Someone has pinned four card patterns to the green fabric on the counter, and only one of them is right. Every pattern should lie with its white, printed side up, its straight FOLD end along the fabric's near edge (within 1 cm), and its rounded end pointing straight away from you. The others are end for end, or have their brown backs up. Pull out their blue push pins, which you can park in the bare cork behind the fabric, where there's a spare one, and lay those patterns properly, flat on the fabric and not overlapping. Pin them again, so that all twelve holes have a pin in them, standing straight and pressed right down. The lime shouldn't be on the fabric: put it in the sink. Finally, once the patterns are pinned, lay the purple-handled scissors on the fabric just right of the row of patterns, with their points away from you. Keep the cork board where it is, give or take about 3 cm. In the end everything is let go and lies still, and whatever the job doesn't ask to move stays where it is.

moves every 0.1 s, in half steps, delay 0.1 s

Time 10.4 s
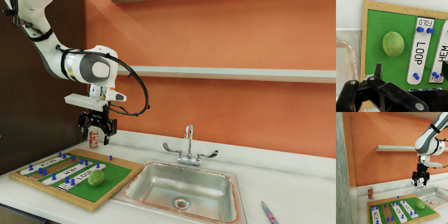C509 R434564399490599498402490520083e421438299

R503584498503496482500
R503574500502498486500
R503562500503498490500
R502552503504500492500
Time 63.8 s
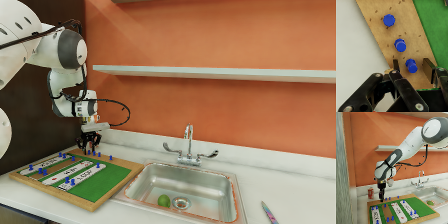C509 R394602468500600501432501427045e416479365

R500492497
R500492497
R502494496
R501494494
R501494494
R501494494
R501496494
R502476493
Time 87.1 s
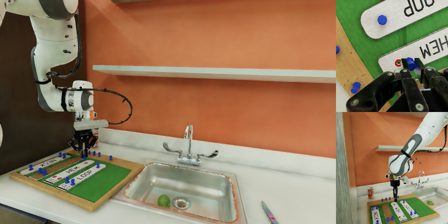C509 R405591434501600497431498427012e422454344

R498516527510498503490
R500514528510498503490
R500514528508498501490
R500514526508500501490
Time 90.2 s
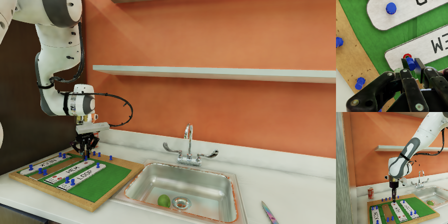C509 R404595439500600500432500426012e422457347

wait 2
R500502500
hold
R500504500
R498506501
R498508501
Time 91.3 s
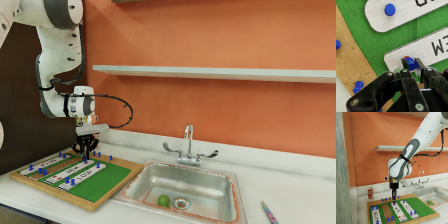C509 R405597438501600499432500427012e422458348

R498520507
R498522507
R498518507
R498514507
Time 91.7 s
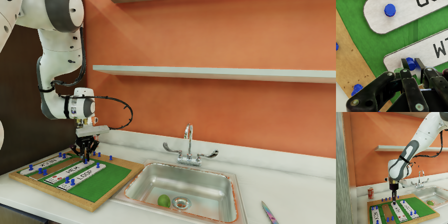C509 R405598438501600499432500427012e422459349

R498514507
R498514507
R498514507
R498514507
R498514507
R498514507
R498514507
R498514507
R498514507
R498514507
R498514507
R498506501
R500498497
R500498497504502502534
R500498497504502502534
R500498497504500502533
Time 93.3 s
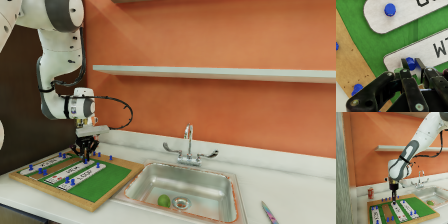C509 R405599438501600499432500427021e422459349

R501496494504500502525
R499494493503500500517
R499492493503500500508
R501490492
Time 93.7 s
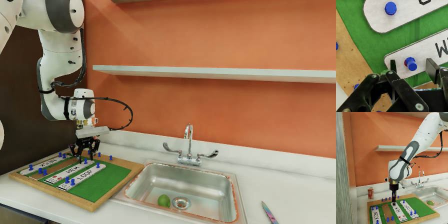C509 R404599438500600500432500427046e422459350

R502490493
R502490493
R502490496
R502494499
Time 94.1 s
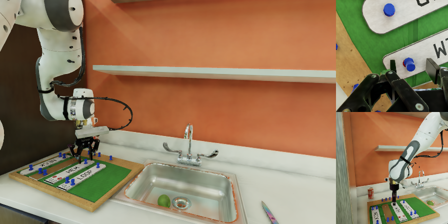C509 R404598438500600501432501427046e422458349

hold
hold
R500484500
R500466500
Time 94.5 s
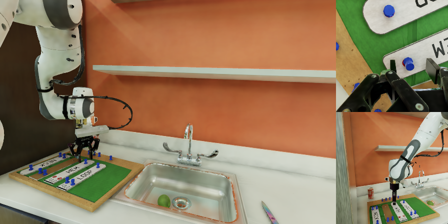C509 R405598438501600501432501427046e422457347

R479454483
R456450464
R448458454
R433472441493500501500
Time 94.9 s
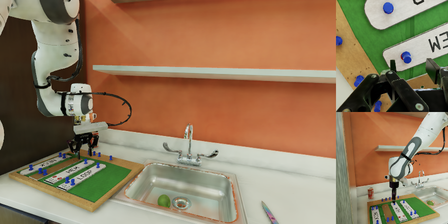C509 R403593437501600504432503427046e421455345

R425484435491500502500
R419492431491502502500
R415494429491502502500
R415494429494502502500
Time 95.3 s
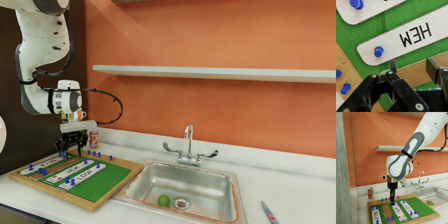C509 R391591428501600502432502427046e418451340

R416494434
R415492435
R416492439
R419492444
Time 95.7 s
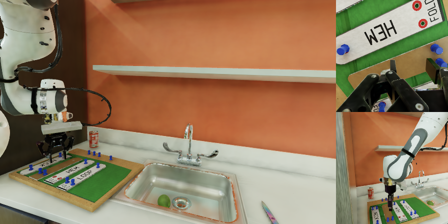C509 R380591419502600500432501427046e414450337

R431502452
R443510461
R458512472
R473518486
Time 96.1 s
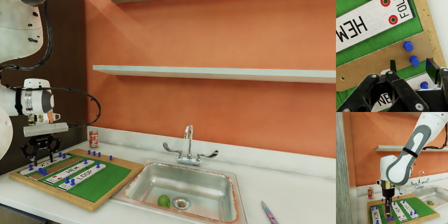C509 R372591413501600500432501427046e412448335

R482522497
R487524503
R488528507
R489530509
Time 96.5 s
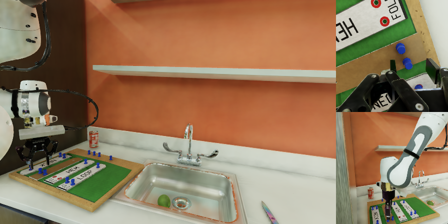C509 R370593410501600500431501427046e411449335

R490530510
R490530510
R490528510
R490524510
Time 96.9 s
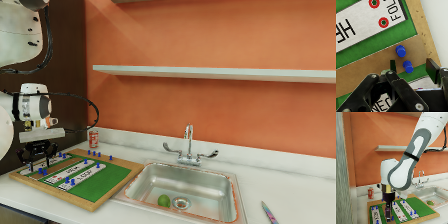C509 R371596410500600500431500428046e411450337

R489518512
R489514512
R489510512
R490510513
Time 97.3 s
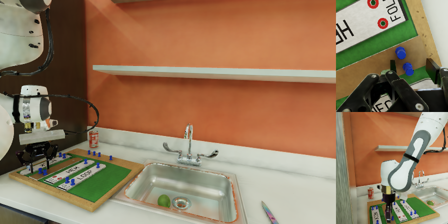C509 R370597410500600500431500427046e411451338

R490510513
R490510513
R492508512
R495504509
R498502504
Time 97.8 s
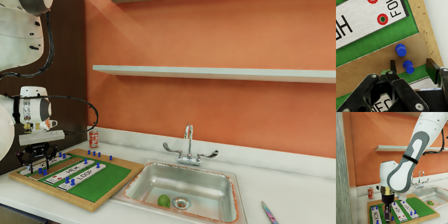C509 R369599411500600500432500427046e410451339

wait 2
R502496499
R502496499
R502496499
R502498496
R502498496
R502498496
R502498496
R502498496499500498460
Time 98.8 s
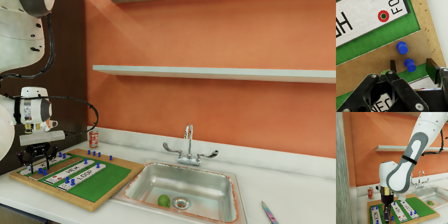C509 R369599412500600500431500427046e410452340

R502498496499500498460
R502498496499500498460
R502498496499500498466
R503498498499500498475
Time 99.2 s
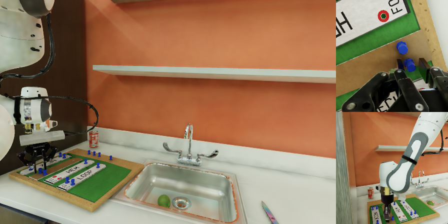C509 R369599412500600500432500427021e410452340

R503498498499500498483
R503498498499500498487
R503498498499500498487
R503498498497500500487
hold
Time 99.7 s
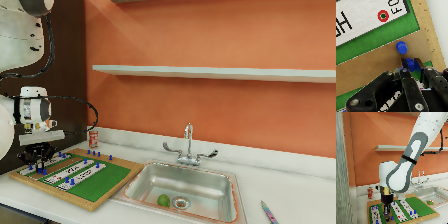C509 R369599412500600500432500427012e410452340

hold
hold
hold
R499486498
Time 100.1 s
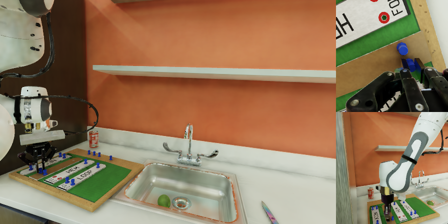C509 R369599412501600500432500427012e410452339

R497474500
R497458500
R494444499
R493438501
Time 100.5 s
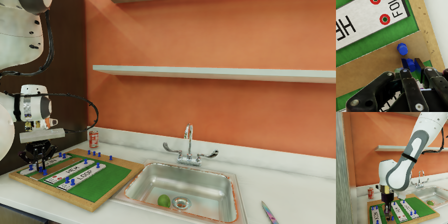C509 R370595411502600499431501428012e410450337

R494440502
R507448497
R519458492
R547474483
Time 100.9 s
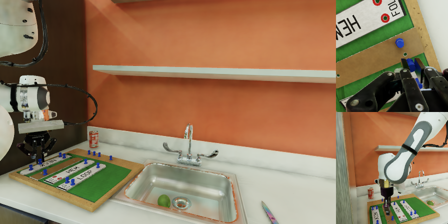C509 R370587412502600499431501428012e411447331

R570486472
R572494468502498503490
R578496466
R579496468507498505490
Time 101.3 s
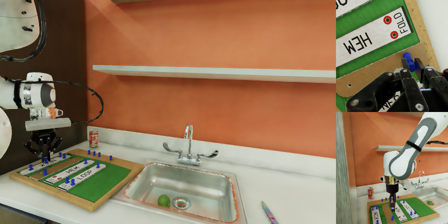C509 R379586408503600497431500428012e413445327

R576496473508498507490
R572502478508498507490
R563506483509498505490
R545508489509498505490
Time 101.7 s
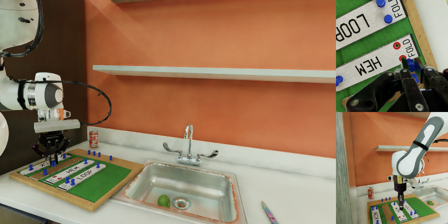C509 R392586403503600496431499427012e415442321

R524518498509498505490
R511524504509498505490
R502528509509498505490
R500526513508498507490
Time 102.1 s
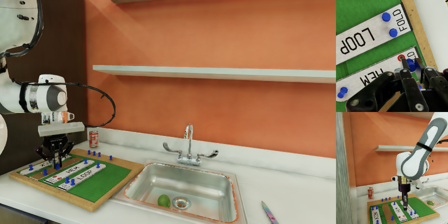C509 R395588400503600497431500427012e416442320

R500528516508498507490
R499530518507498505490
R499530518507498505490
R499530518508498504490
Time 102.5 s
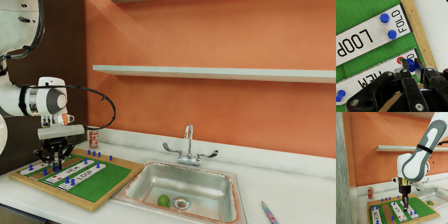C509 R395590400502600497431499428012e416442322

R501530520508498504490
R501524520508498504490
R499520518508498504490
R499514518508498504490
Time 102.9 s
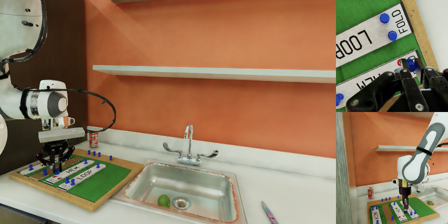C509 R395592400501600497431499428012e416443324

R499512518507498502490
R499510518507498502490
R499510518507498502490
R501510517507498502490
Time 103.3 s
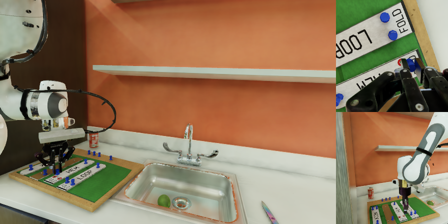C509 R395592401501600498431499427012e416443325

R500508513
R501506507
hold
hold
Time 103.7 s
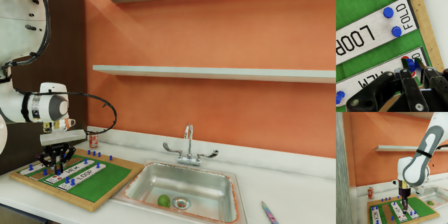C509 R395594402500600500432500427012e417444326

hold
R500496500
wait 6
R499496506
R497498510
R499498508
R499502506
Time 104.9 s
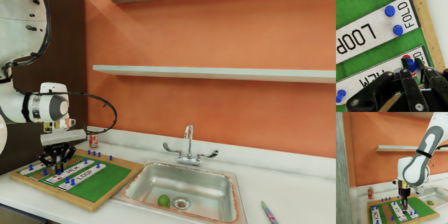C509 R395594403500600501432501427012e417444326

R500504503
R500506500
R500506500
R500506500
R500508500
R500508500
R500508500
R500510500
R498508501
R500506503
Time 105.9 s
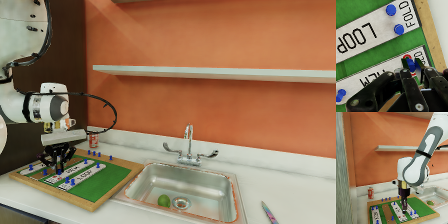C509 R395594403500600501432501427012e417444327

R500504503
hold
R500502500
hold
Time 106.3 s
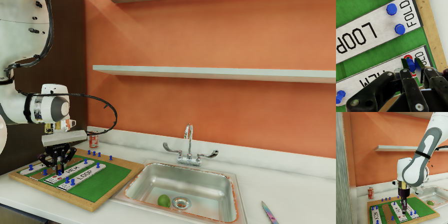C509 R395595404500600500432500427012e417445328

R499502498
hold
R497506500
R498508501
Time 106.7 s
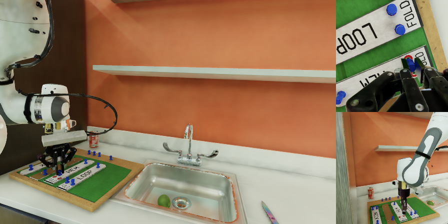C509 R395595404500600500432500427012e417445329

R498514501
R497518502
R497518502
R495520504
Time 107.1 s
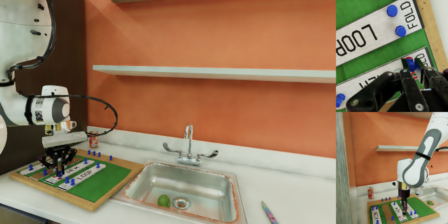C509 R396597403501600500432500427012e417446330

R494520505
R494522505
R494516505
R495512504
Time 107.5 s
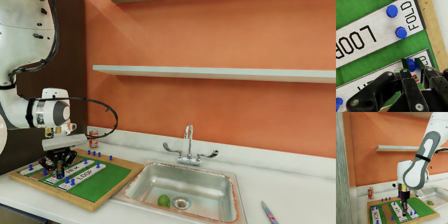C509 R396599403501600500432500427012e417446331

R495512504
R495512504
R495512504
R495512504
R495512504
R495512504
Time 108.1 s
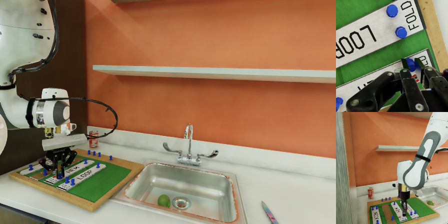C509 R396599403501600500432501427012e417446331

R495512504
R495512504
R495512504
R495512504
R495512504
R498506501
R500498497
R500498497501500502533
R500498497501500502533
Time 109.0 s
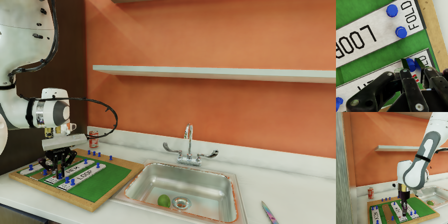C509 R396599403501600500432501427013e417446332

R500498497501500502533
R500498497501500502524
R499498496501500502517
R499498496501500502508
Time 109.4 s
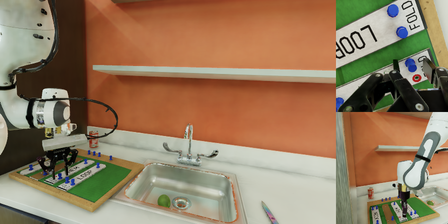C509 R396599404501600500432501427041e417447332

R501498494
R499498493
R501496494
R499496496
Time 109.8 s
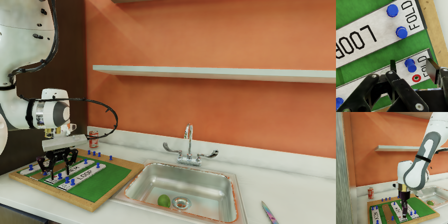C509 R396599403500600501431501427045e417447332

R500494497
R500494500
R500494500
R500476500
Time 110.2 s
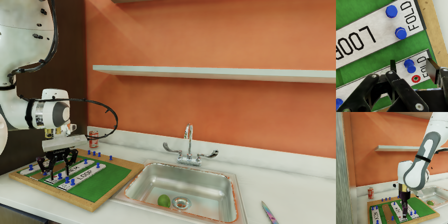C509 R396599403500600501431500427045e417446331

R500460497
R473446504
R445440508
R422454514495500497500
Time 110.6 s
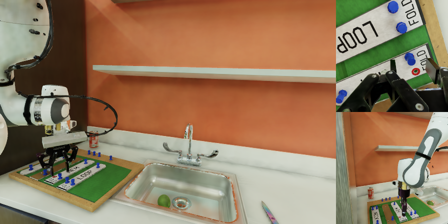C509 R394595405499600503432501427045e416445328

R410470518493500498500
R411488523492502496500
R424508520490504497500
R439524520490504497500
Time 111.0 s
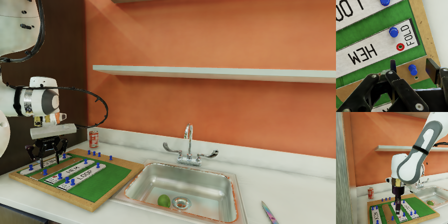C509 R383589407499600503433502426045e414444326

R458530518492504496500
R476538514492504496500
R489540512493504495500
R496540511495502494500
